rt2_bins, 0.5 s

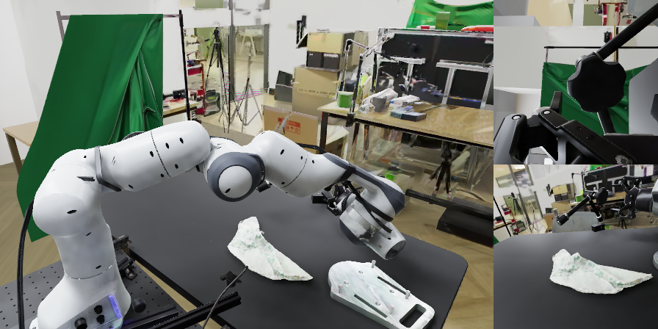R 739 -149 198, 41 90 13, 2 13 -99, 83. Camera -191 -713 726, 64 65 -41, 71 -70 0

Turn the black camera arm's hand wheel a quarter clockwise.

0 124 122 128 122 131 125 0
